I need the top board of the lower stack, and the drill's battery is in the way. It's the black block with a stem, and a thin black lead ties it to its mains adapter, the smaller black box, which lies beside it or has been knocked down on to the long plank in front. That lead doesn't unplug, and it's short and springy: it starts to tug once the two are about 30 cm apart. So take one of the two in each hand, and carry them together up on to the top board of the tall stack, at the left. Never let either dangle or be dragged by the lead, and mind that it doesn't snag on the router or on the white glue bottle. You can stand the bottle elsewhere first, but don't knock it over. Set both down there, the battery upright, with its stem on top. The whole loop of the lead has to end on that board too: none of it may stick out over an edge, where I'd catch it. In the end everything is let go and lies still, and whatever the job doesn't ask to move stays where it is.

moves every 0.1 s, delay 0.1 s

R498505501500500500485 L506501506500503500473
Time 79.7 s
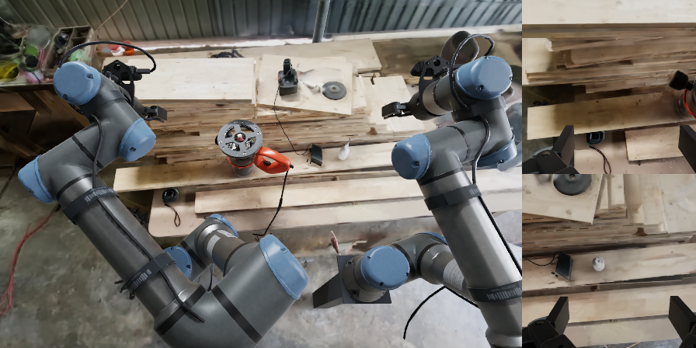C561 R598657385499588548600501500087 L416655383498588547600502500087

R495510503500500500485 L511502511500505500473
R490520506499501500486 L523505523501511499474
R486527508 L530506530502514499490
R481537511498501501500 L543509541502520498500
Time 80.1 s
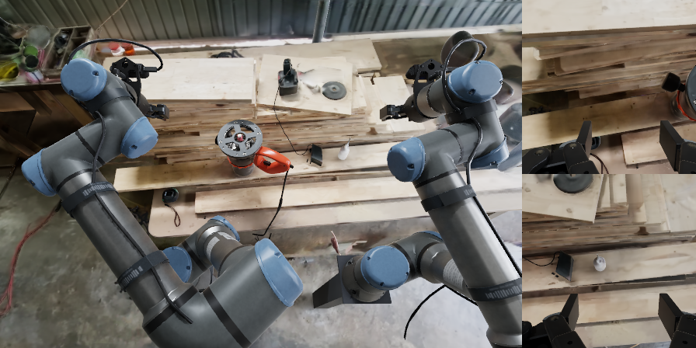C561 R596662386499588547600501499072 L421657388503588548600501491060

R479542513498501501500 L548511546502522498500
R477545514497501501500 L552511550502524498500
R477545514 L552511550502523499500
R477545514498501500500 L553511550502524499500
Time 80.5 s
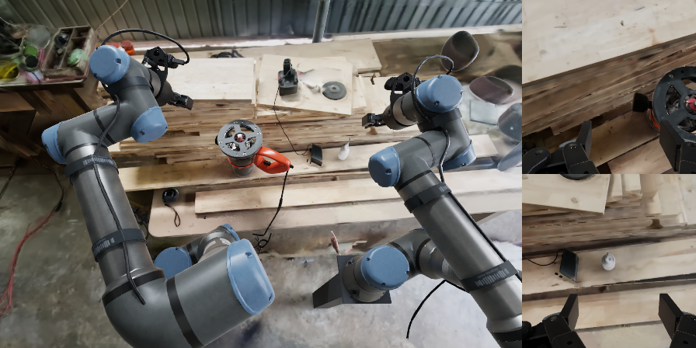C561 R589677391499589545600502498072 L439661405518586547593500464060

R477546513498501500500 L553511550502524498500
R477546513497502501500 L552511550502524498500
R477546513497501501500 L552511550502523498500
R477545514497501501500 L552511550502524498500
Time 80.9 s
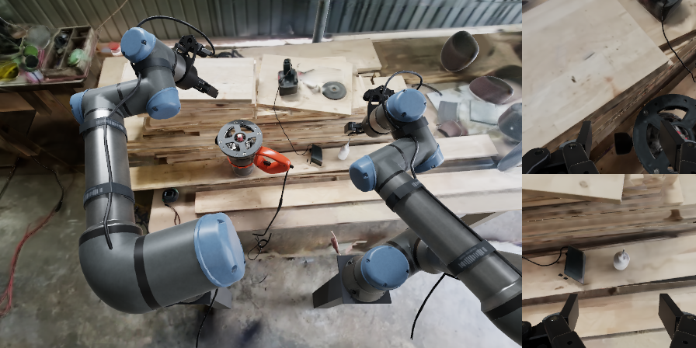C561 R581693396499591542600503496072 L458665422533585541579499438060

R477545513 L552511550503524498500
R477545513498502501500 L552511549503524498500
R477546513 L552512549502524499500
R477546514497502500500 L552512549502524498500
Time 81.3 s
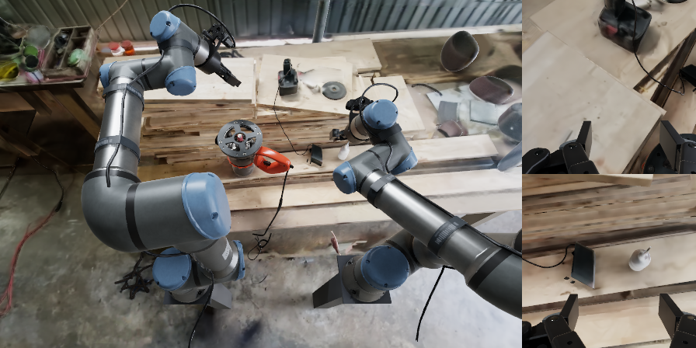C561 R572710401498592540600504495072 L477669440547583532557500418060

R478546513 L552512549502524498500
R478545513497501500500 L552512549502524498500
R477546513498501501500 L553512549502524499500
R479542512 L548511545502521499500
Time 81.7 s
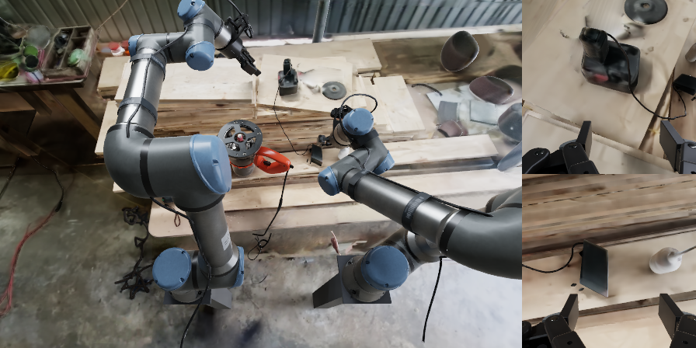C561 R564726406499593537600504493072 L496673458556581518529501404060

R481538510498501501500 L543510540502519498500
R485529508 L533508531501515498500
R487524507 L528507526501513499500
R491516505 L519505517500509500500
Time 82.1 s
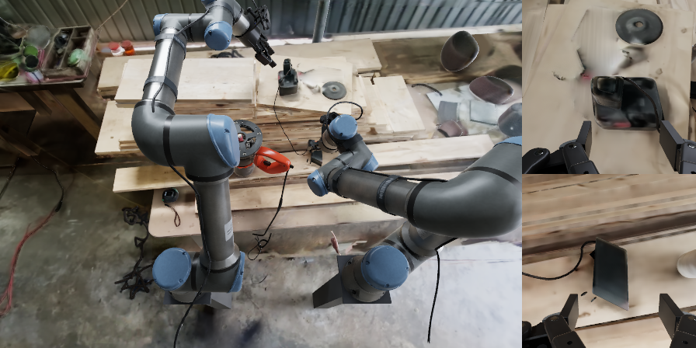C561 R558739410498594535600505492072 L511676471560580506507502400060

R494511504499501500500 L514504513501506500500
R497505502 L506503506
R498502501 L503502502
hold
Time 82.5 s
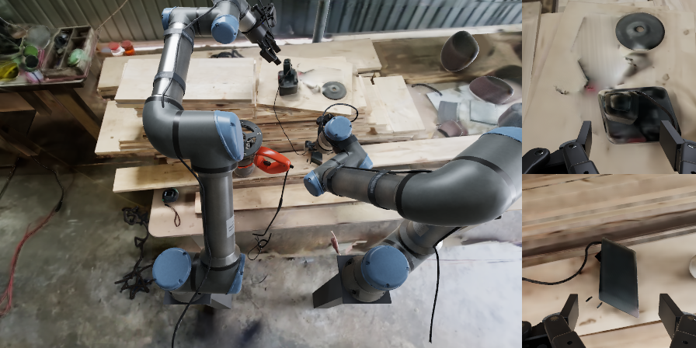C561 R556743411499594535599505491072 L515677475561580502500503400060

hold
hold
hold
R499506503 L505504501500502500500
R499512505 L509509502499504500500
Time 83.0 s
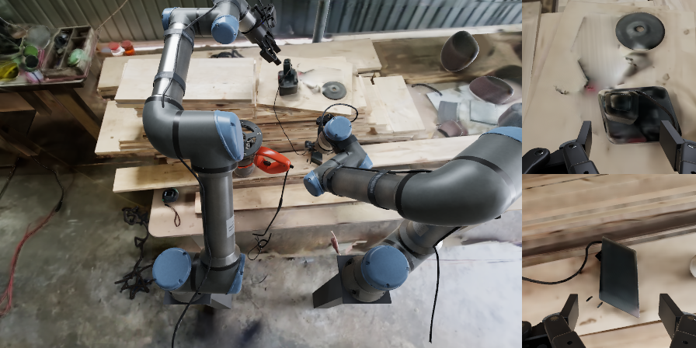C561 R556743411499594534599505491072 L516678475561580502500503400060

R499523510 L516519502499504499500
R500529512 L519525501499503499500
R500529512 L519526500
R500523509 L516522500
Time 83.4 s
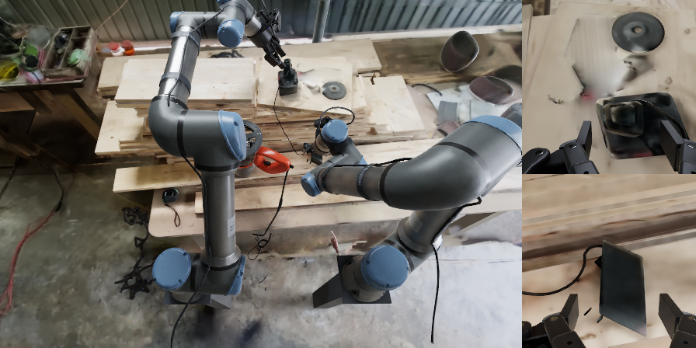C561 R556751414499594534599505491072 L521684476561579499495503400060

R500515506 L511516500
R500511505 L508512500
R500505503 L504508500
R501502502 L501505500
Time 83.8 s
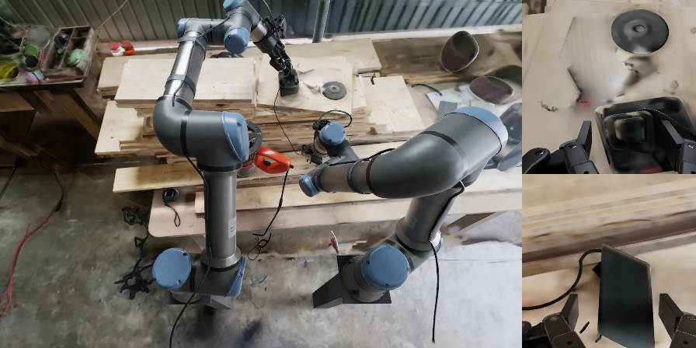C561 R555757417499594534599505491072 L525688476561579499495503400060

L500503500
L500502500
L500502500
L500502500
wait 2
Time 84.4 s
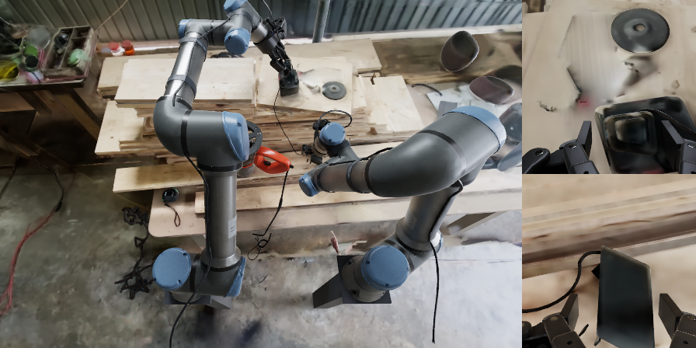C561 R556757417499594534599505491072 L525689476561579499495502400060

hold
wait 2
R500500500500500500460 L500500501500500500460
R500501500500500500460 L500501501500500500460
R500501500500500500460 L500501500501500500460
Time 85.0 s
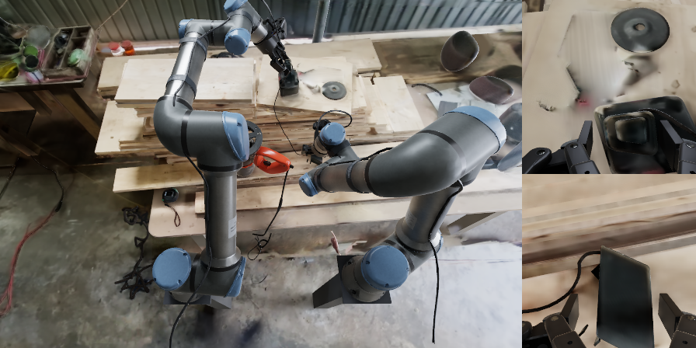C561 R556757417499594535599505491063 L525689476561579499495502400051

R500501499500500500460 L500501500501500500460
R500501499500500500460 L500500500500500500461
R500501499500500500460 L500500500499500501461
R500501499500500500460 L500500500500500500461
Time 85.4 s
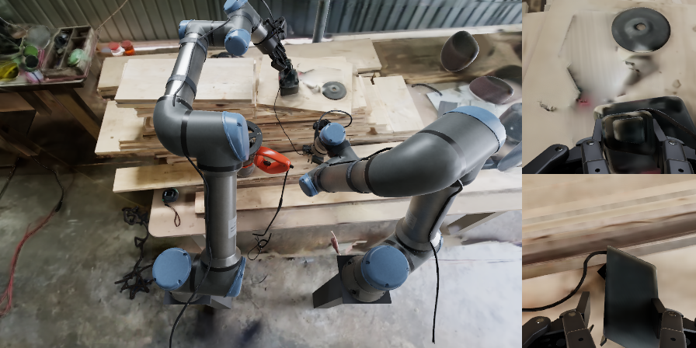C561 R555757417498594535599505491052 L525689476561579499495503400040

R500500499 L500500500
R500495497
R500490494
R500477490
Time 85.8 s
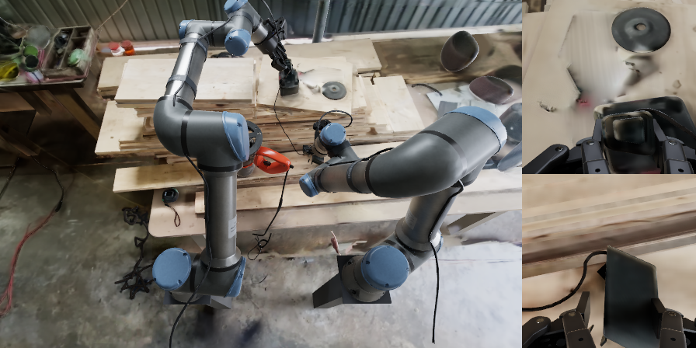C561 R556756416498594535599505491052 L525690476561579499495503400039

R499468487
R498453486500499500490
R497446485
R497438489501498500490
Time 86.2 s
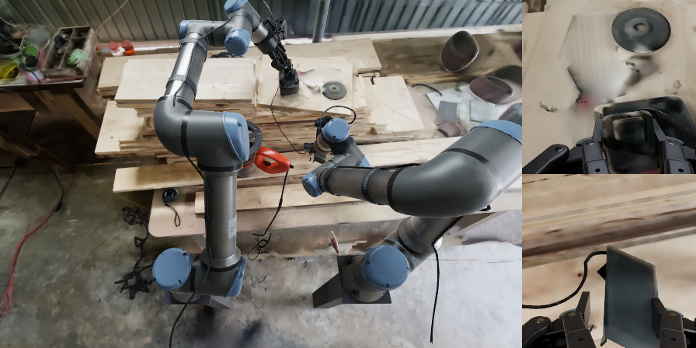C561 R555744412498594534599505491052 L525690476561579499495503400039

R496438491
R496437498502498500490
R496437501
R497438511501498500490 L499498500
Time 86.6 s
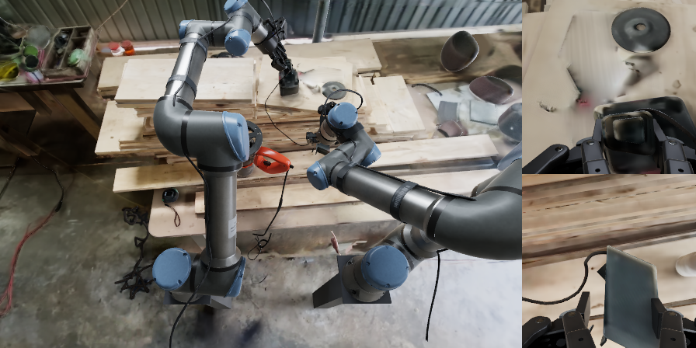C561 R554722409498593535600505493052 L525690476561579499495503400039

R497440516 L499497500
R499447530 L499491500
R500452537500499500490 L500486501
R502465550 L500480501
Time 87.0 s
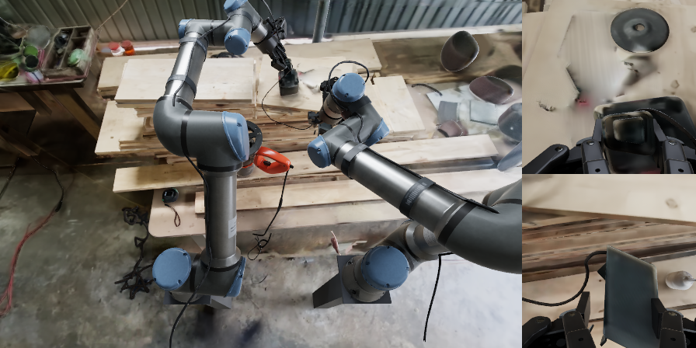C561 R554701416497593536600505495052 L525688476561579499495502400039

R503475554500498500490 L500478501
R504488553 L500480501
R503494547 L500482501
R502500534 L500487501
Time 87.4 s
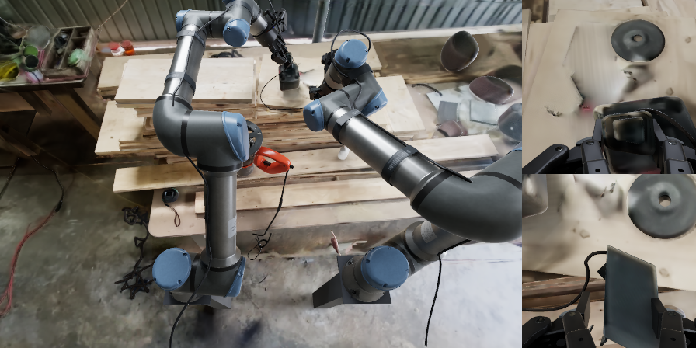C561 R555692435497593536600505497052 L525681476561579499495503400039

R502501525 L500490501
R501501511 L500495501
R500499505 L500498501
hold
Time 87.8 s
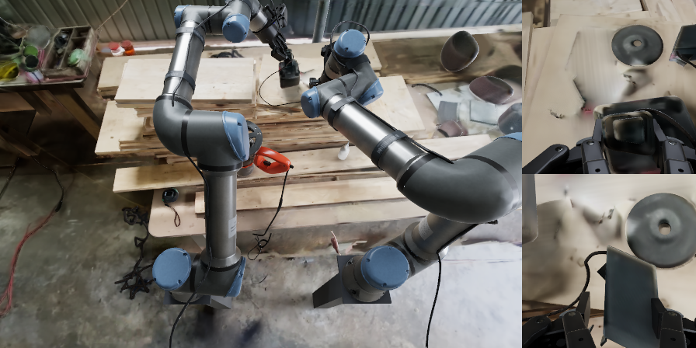C561 R556693443497593536600505497052 L525678476561579499495503400039

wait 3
R500492501 L502492500
R501485501 L502485499
R502470501500499500490 L502470497
R503460502500498500490 L502461496
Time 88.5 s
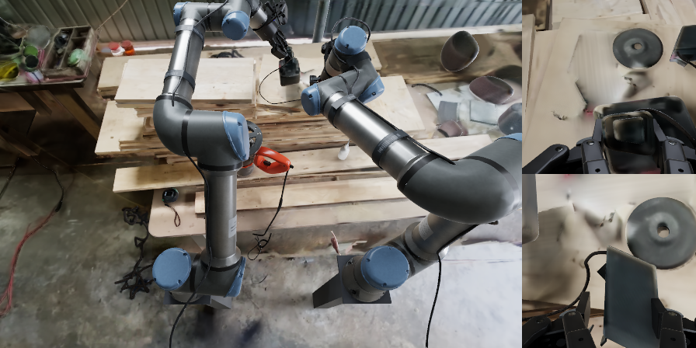C561 R556689443497593536600505497052 L525675476561579499495503400039

R494447505501497500490 L493448493
R485443507 L484444491500499500490
R468448509501497500490 L464450489
R457459511500497499490 L452460490500498500490
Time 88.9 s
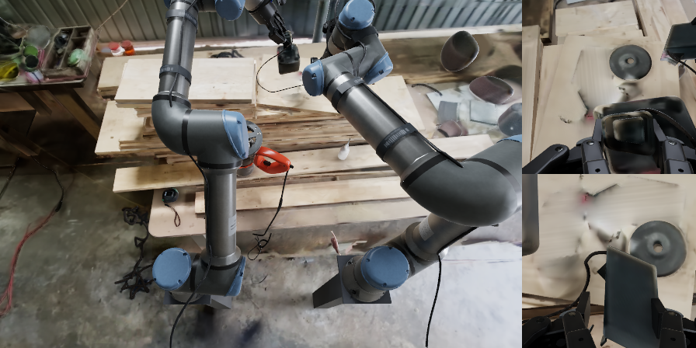C561 R553671445496593536600505500052 L521657473561579500496503400039

R446475513500497499490 L440474490
R443482514500498500490 L438479491
R441492514500498500490 L435489493500499500490
R441496514500498500490 L435494494
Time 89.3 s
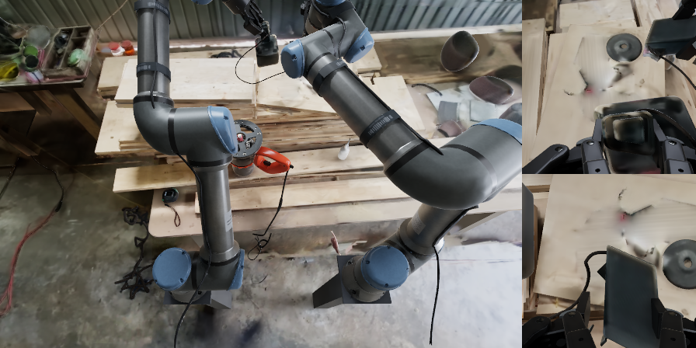C561 R534661450495593537600505503052 L500648471561579500497503400039

R440502514500498499490 L435499495
R440504514500498500490 L434502496500499500490
R440507514 L434505498
R440509514500498500490 L434507498
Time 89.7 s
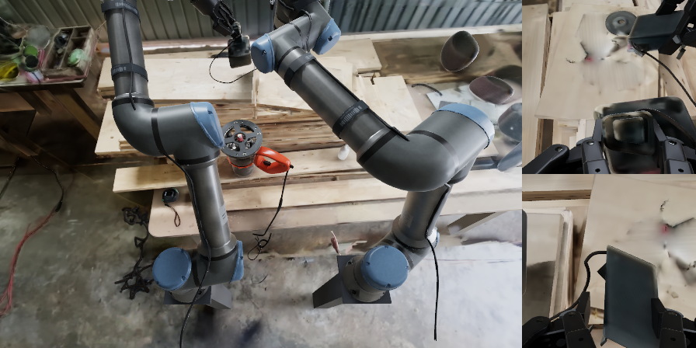C561 R512660455494593537600504506052 L476648470561579501499502400039

R440513514 L436510499500499500490
R441516514500497499490 L436514500
R446519512 L441516501
R451520511500498500490 L446517501
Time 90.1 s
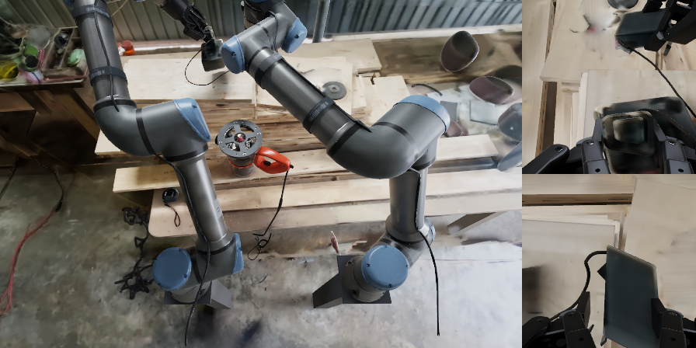C561 R491665461493593537600504508052 L452652470561579502500502400039

R460522509 L456517502
R465522508 L463518502
R474522506 L473518502
R480521505 L479518501
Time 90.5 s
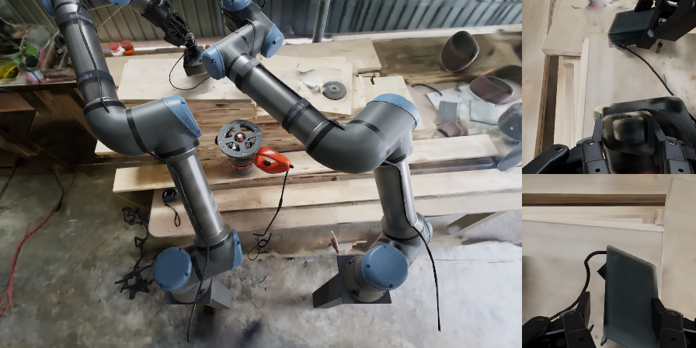C561 R476672464492593536599504509052 L437659471561579502500502400039

R488519503 L488515501
R492517501 L493512500
R496512500 L497507500
R498509500 L498504499
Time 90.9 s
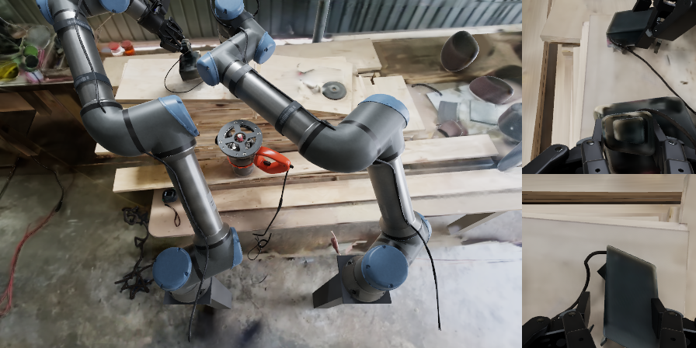C561 R472678465492593537599505509052 L432664472562579501500502400039

R499505501
R499504501
R499502500 L501498499
L501498499
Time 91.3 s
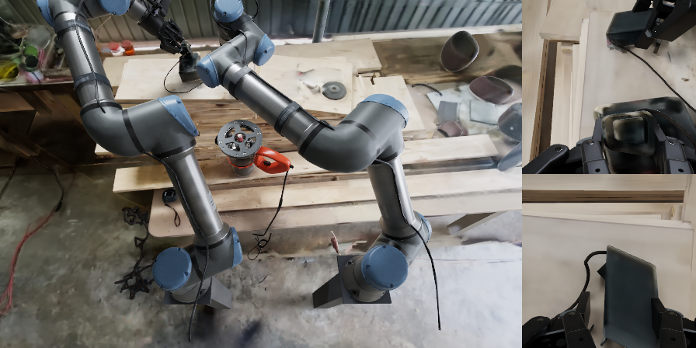C561 R472679465492593537599505509052 L432665472562579501500502400039

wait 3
R500502500 L500500500
R500503500 L500501500
R500503500 L500503500
R500504500 L500503500
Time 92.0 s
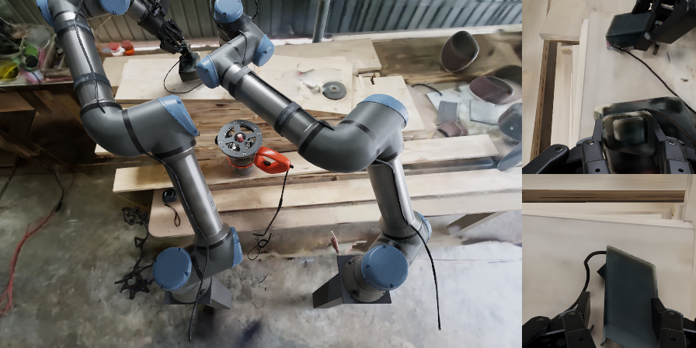C561 R472680465492593537599504509052 L432665471561579502500502400039

R500500500 L500500500
L500500500
R500499500
hold
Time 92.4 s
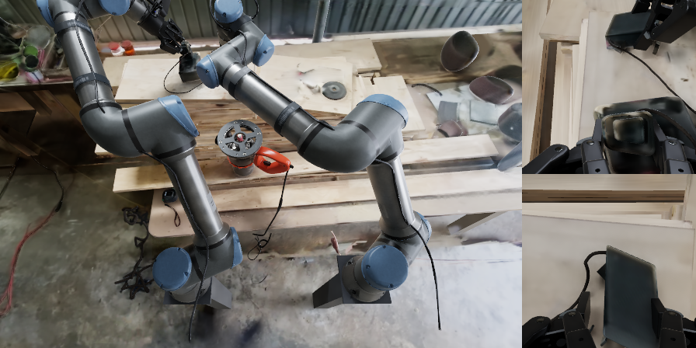C561 R472680465493593537599504509052 L432666471561579502500502400039

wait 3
L500501500
L500502500
L500503500
L500502500
